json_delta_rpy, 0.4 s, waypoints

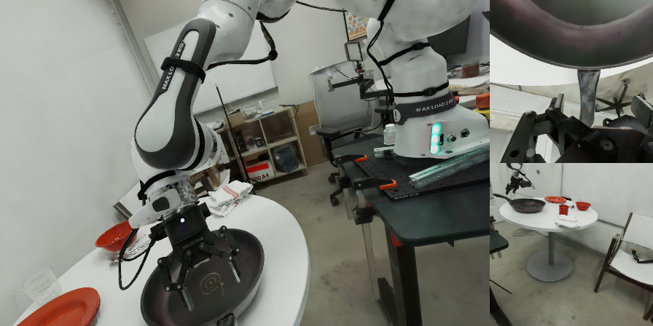R 544 363 112, -25 46 -85, -88 -47 1, 89. Camera 351 672 445, 19 -93 -31, -95 -10 -30

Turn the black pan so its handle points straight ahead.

{"arm": {"position": {"x": 3.3, "y": 3.1, "z": 0.1}, "rotation": {"roll": 0.8, "pitch": -0.3, "yaw": 0.0}}}
